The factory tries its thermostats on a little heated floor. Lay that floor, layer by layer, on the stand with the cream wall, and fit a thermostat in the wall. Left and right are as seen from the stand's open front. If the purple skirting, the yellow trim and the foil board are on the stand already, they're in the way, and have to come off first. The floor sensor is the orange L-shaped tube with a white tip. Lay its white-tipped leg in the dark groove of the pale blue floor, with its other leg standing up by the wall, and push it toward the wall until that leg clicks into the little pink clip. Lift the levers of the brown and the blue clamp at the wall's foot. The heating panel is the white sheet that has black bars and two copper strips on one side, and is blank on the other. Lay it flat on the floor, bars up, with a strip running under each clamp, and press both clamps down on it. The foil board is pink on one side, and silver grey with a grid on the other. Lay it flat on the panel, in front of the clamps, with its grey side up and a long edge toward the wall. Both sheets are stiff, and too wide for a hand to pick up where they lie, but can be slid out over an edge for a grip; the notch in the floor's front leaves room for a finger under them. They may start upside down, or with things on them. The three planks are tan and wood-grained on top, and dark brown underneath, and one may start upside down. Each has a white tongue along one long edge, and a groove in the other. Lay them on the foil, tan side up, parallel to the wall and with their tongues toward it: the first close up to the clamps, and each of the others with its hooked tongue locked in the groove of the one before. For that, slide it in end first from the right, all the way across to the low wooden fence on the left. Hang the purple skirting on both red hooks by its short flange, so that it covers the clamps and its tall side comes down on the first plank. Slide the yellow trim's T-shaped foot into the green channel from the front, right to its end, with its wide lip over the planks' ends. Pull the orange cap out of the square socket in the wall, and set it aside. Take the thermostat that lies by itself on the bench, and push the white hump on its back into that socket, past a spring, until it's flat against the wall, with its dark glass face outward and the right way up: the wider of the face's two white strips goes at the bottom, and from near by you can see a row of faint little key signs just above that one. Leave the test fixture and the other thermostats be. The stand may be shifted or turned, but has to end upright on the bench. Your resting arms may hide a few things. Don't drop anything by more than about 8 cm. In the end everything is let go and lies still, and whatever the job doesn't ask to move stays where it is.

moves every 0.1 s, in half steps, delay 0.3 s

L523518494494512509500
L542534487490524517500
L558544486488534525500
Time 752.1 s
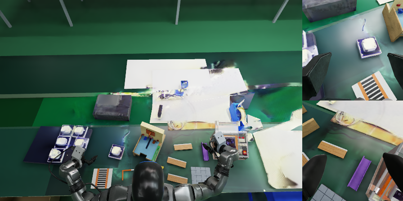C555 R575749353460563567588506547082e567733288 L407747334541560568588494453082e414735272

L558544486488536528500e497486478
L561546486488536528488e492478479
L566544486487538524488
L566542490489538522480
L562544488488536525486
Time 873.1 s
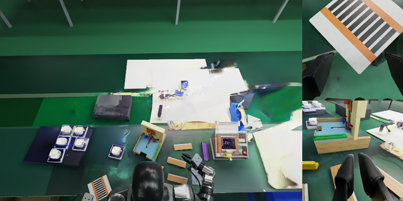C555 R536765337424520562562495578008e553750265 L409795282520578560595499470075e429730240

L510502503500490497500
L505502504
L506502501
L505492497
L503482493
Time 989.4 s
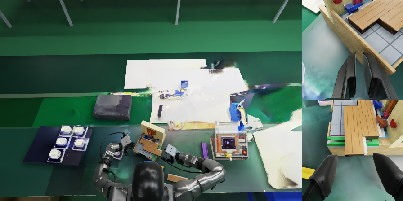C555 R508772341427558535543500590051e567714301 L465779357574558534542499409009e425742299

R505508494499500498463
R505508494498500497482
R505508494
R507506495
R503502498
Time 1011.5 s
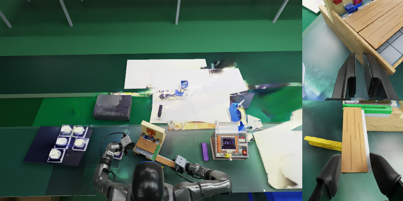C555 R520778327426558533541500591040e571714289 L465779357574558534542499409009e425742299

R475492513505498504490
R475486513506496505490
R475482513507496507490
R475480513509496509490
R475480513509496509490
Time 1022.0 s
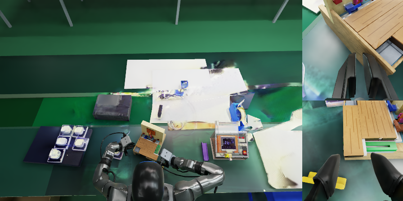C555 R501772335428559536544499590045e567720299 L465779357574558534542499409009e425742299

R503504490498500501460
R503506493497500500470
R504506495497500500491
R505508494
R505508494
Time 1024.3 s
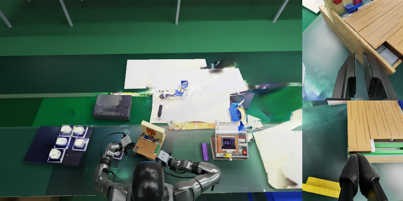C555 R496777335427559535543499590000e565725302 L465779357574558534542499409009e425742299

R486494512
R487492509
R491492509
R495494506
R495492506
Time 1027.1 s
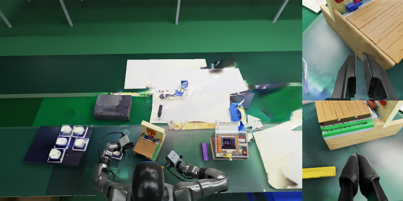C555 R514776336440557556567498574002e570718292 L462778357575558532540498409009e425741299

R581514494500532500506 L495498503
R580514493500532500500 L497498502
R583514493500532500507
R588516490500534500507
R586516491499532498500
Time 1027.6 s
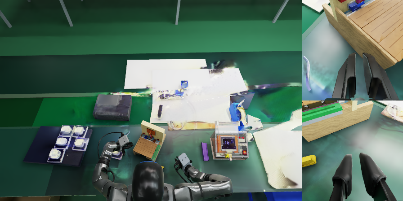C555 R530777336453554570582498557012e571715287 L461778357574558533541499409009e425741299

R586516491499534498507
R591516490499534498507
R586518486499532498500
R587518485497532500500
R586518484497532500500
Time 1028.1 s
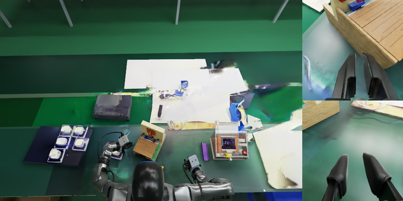C555 R547779336470551581593498535023e572715284 L461778357574558533542499409009e425741299

R582518484497532500500e502510482
R557514484496522498500e501508484
R549508493498518497500
R545506498500514497500
R548512488498516497500
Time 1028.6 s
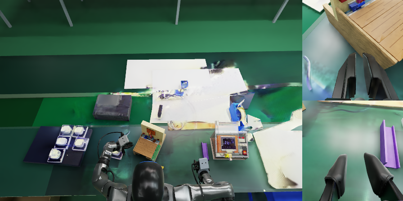C555 R563782334489551586599500513025e572717282 L461778357574558533542499409009e425741299

R541510486496514498500
R534510486495510496500
R531510485495508496500
R530510487495508496500
R529510485495508496500
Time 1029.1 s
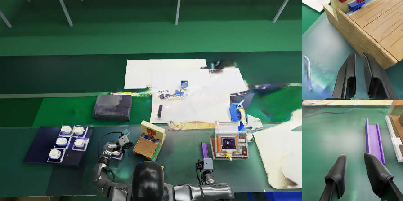C555 R570782335497549587600501502025e572718281 L461778357574558533542499409009e425741299

R529512485495508496500
R524512486495508496500
R519510485495506496500
R514508485495502496500
R511508485495502496500
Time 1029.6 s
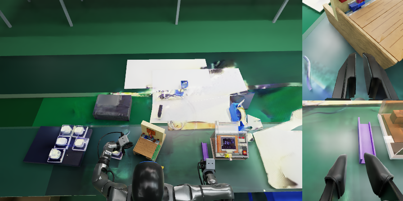C555 R574783335502549587600501497025e572719281 L461778357574558533542499409009e425741299

R511508485495502496500
R510508486495502496500
R508506490
R506504491
R504504492
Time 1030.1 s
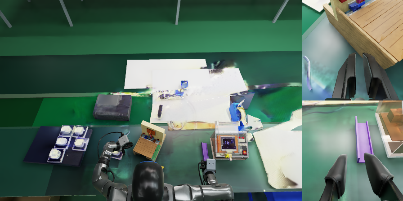C555 R575783335503549587600501496025e572719281 L461778357574558533542499409009e425741299

R502502496
hold
hold
hold
hold
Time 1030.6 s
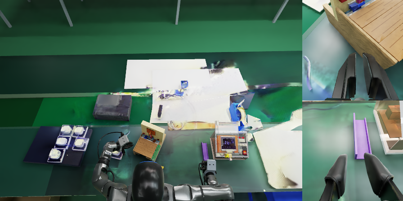C555 R576784333504550586600500495025e572719280 L461778357574558533542499409009e425741299

R502512510
R505522518
R508526521
R505522518
R504516517
R503514515
R503512515
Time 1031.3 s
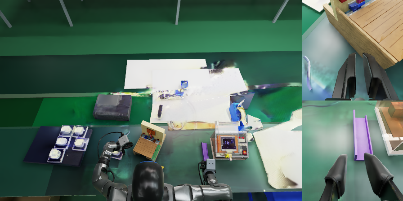C555 R576787336504551586600499496025e571723281 L461778357574558533542499409009e425741299

R500512514
R500512514
R500508514
R500504510
R500500507
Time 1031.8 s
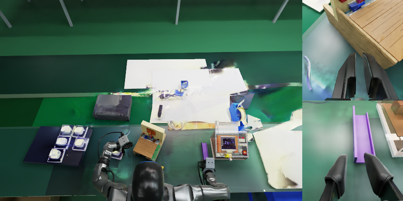C555 R577791338504551586600499496025e571726282 L461778357574558533542499409009e425741299

R499498506501502502475
R499498506501502502475
R497498507501500502489
R499498506
R500498503
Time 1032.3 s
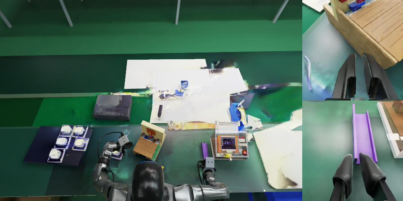C555 R577792339505551586600499496007e570727282 L461778357574558533542499409009e425741299

hold
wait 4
R493478493 L519490503491496487500
R485454486 L541478506482492474500
R462448478507498503497 L560470492476492466500
R441456475511494505497 L569470473474494467500
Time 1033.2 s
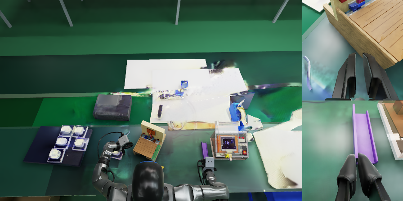C555 R577791339504551586600499495004e570727282 L461778358574558533542498409009e425741299

R445470477511492505497 L561474469482496474500
R440470484516488506497 L579470457481504469540
R430474483523486508497 L567476463480496475540
R426476486525486507497 L559478466481496477526
R424474485525484507497 L562476464480496475507
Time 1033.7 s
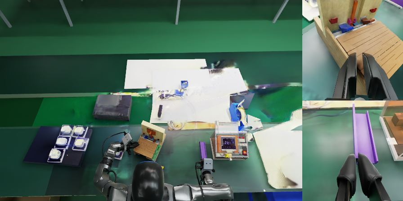C555 R570782336503545589600500497004e572720281 L473772355583547531545476414016e426743299

R421472485527484508497 L563476461479496473500
R425474484526484509497 L560476463480496475500
R424472485527484508497 L560476463481496477500
R421470485529484507497 L563476461480496475500
R424472485526484506497 L558478461480496475500
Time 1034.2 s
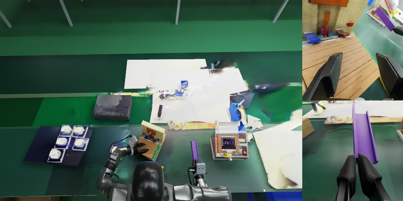C555 R555776333492527596600505506004e571726278 L486767348589535528542456421048e429748296

R424470485526484506497 L560476463480496475500
R425472484526484506497e482536471 L560476463480496475500
R427474483525484507497e479536471 L558478461481498477500
R454478491517488503497 L538486471488498486500
R458482493516488501497 L532488475489500488500
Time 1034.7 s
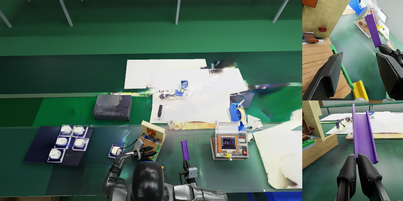C555 R539770331482506598598508517004e568733275 L498761341593523529537439430048e435753292

R460486489512490504497 L532490475491500487500
R460488489512492504497 L534490476490500485500
R466488490510494503497 L530492477492502489500
R471492491508494504497 L528490478493502490500
R474492491507494503497 L527492479493502490500
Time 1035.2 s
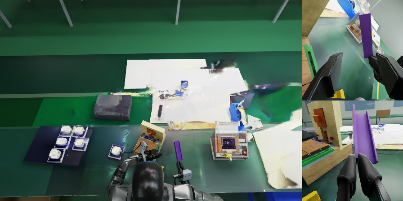C555 R529767330475492597596508526004e565739272 L506758337594516530532430437048e441757289

R476492490505494504497 L525492480493502490500
R477490492505496504497 L524492478494502492500
R477492492505496504497 L524492478494502492500
R480494492505496504497 L521494481494504492500
R485496493 L516496484495504493500
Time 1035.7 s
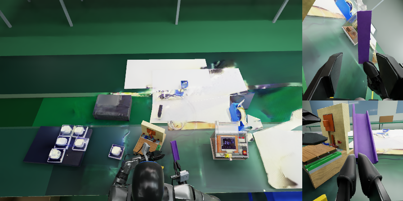C555 R525765329472487595595507529004e563741271 L509757335594512531529426440048e444758287

R491496494 L514498485497504495500
R491494494 L512498486498504497500
R491496494 L512498486
R493496493 L512498486
R494498495 L509498489
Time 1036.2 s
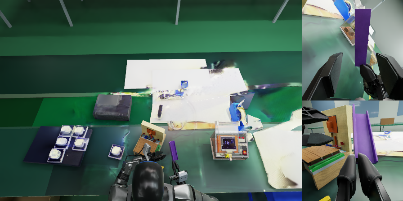C555 R523765329471484594595507530004e562743271 L511756334594511531528424441048e445758286

R495498496 L505498494
R498500497 L502498496
hold
hold
hold
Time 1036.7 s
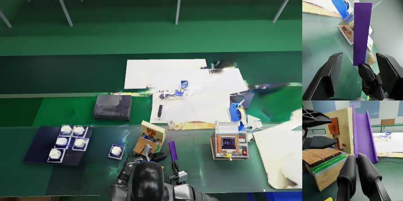C555 R522764329471483594595508531004e562743270 L512756333595510530526423442048e446759286

hold
L517498507
L531496513503500500500
L529500514
L522506514
L521504512
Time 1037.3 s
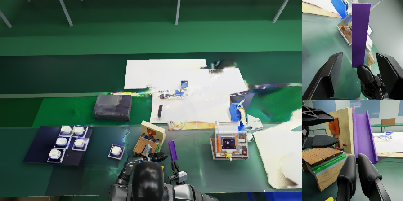C555 R522764328470483594595508531004e562743270 L514755333595509529525423441048e447759286

L521502512
L514504510
L511504509
L514504510
L517502510
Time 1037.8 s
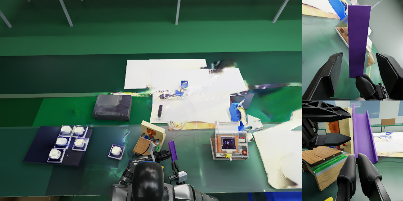C555 R522764328470483594595508531004e562743270 L519755335595509529525423441048e451759289

L517504510
L510504508
L503504505
hold
L502500503504500502460
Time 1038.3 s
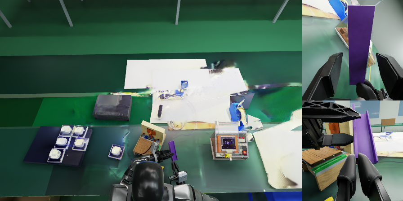C555 R522764328470483594595508531004e562743270 L522755336595509530526423441048e453758290

L501500502504500502460
L501500502503500500466
L501498502503500500475
L500498503501500502475
L501498502501500502475
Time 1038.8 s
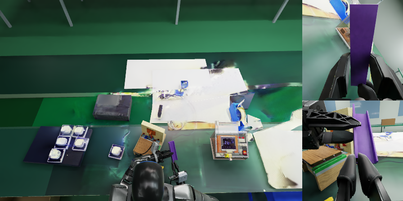C555 R522764328471483594595508531004e562743270 L523756337595509530526424441025e454758291

hold
hold
hold
hold
R500500500500500500523
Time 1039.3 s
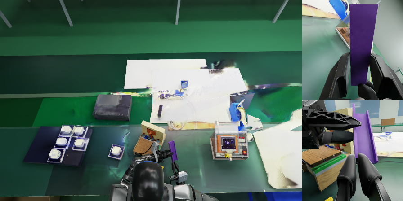C555 R522764328471483594595508531004e562743270 L523756337595510529526424440025e454758291

R498500501500500500523
R498500501500500500515
hold
hold
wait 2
R506502481
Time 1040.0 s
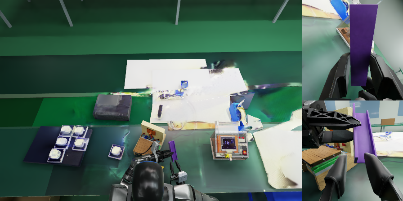C555 R522764328471483594595508531025e562743270 L523756337595510530527424440025e454758291

R512506465
R517506454
R517506454
R511502470
R506500488
R503490498492500496500
R505484497481498494500
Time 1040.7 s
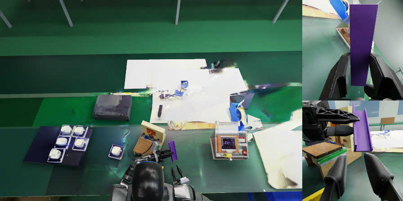C555 R524766320471484594595508531025e562741266 L523756337595510530527424440025e454758291

R505480497475500493500 L500500500529502509490
R502480496474500494500 L500500500558504520490
R500480497474500494500 L500504500581506529490
R500478497472500495500 L500502500587506530490
R500488497481500497500 L500500500557504519490
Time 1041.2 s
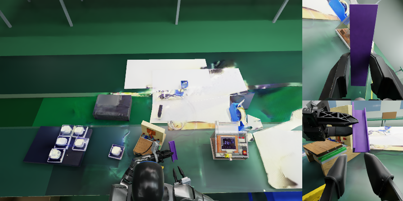C555 R526763319469494595595507531025e566735266 L523755337595509530528430434025e453758291

R500490497483500497500 L501500502551504518490
R503490498485500496500 L500500503553504519490
R503488498482500495500 L498504504555502523490
R502488496482500495500 L497504502554502521490
R502488496482500495500 L498504504555502520490
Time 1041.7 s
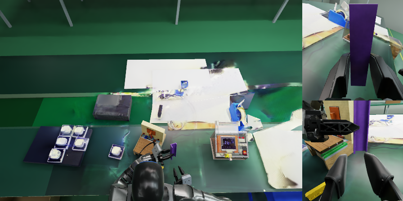C555 R526759318468510594595508531025e570724268 L523756336595510530531474409025e448757293

R502486496482500495500 L498504504558504520490
R502492499488502496500 L498504504569504525490
R502498499494502499500 L496504505579504530490
L496502505587504530490
L496502505587504530490
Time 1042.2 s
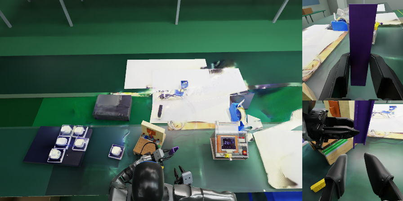C555 R526756318467523592595508532025e572715273 L523756336595511530528517406025e445755296

L496504505587506530490
L496504505587506530490
L495504506587504530490
L495502506587504530490
L495502506589504530490
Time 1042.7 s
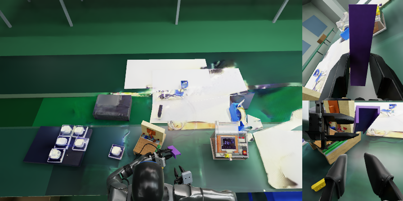C555 R526756318468524592595508531025e572714273 L523757337594511531513574434025e442751301

L495498506589506530490
L496498508560502519490
L495498511530498508490
L494498512510496500490
L494496512506496501490
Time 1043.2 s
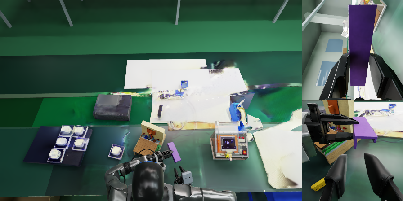C555 R526756317468524592595508531025e572714273 L523757337594511532492599489025e440748305

L492496513506496501490
L492496513506496501490
L495496511
L497496510
L497498507
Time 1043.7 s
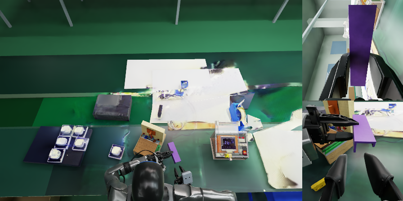C555 R526756317468524592595508531025e572714273 L523757337594511532489599496025e439747305

L498498504
hold
hold
hold
hold
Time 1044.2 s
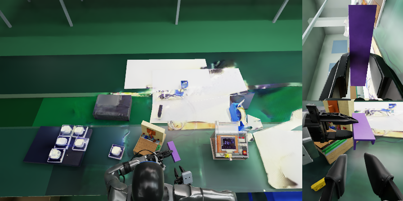C555 R526756317468525592595508531025e572714273 L522757338594511533490599498025e439747305

R496502515
R491504526
R490506531
R491506526
R493504522
R494504519
R493502517
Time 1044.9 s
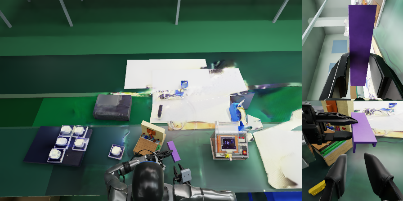C555 R526757321469525592595508530025e572716274 L522757338594511534489599498025e439747306

R493500517
R494500519
R494498516
R495498511
R496496505
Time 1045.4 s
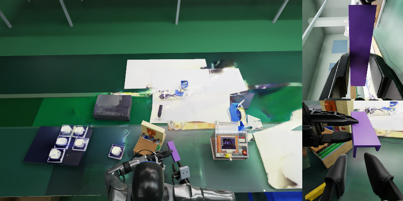C555 R524758324469526591595508530025e572718274 L522757338594510534490599498025e439747306

R496494505501498502474
R496494505501498502474
R499494506503498500489
R501494504
R501496504
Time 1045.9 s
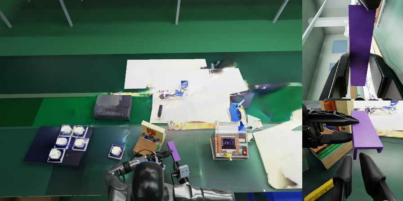C555 R524759325469527591595509530007e572719275 L522757338594510534490599498025e439747306

R500496503
R500496503
hold
hold
hold
L502504499
L500504497
L499504498
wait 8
L502502499498500501521
L502502499498500501521
L500502500500500500517
R499506496 L500496503
